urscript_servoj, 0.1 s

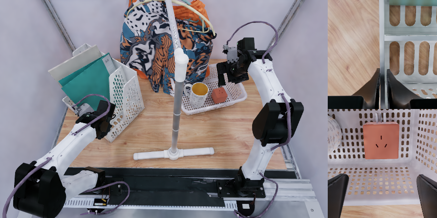R joints 2 112 108 -58 -7 -11, 452 -277 170, 46 13 -88, 26 -97 -1, 76. L joints -14 66 41 -46 -35 -61, 228 326 81, 38 50 -78, 80 -60 0, 3. Camera -111 12 858, 51 2 -86, 2 -100 -1
servoj([0.0324, 1.9519, 1.8841, -1.0093, -0.1152, -0.1998]) # right
rq_move(22) # right
servoj([-0.2411, 1.1443, 0.7150, -0.8098, -0.6164, -1.0611]) # left
rq_move(245) # left

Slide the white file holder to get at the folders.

rq_move(21) # right
servoj([-0.4031, 1.3343, 0.9174, -1.0714, -0.7545, -1.6148]) # left
rq_move(255) # left
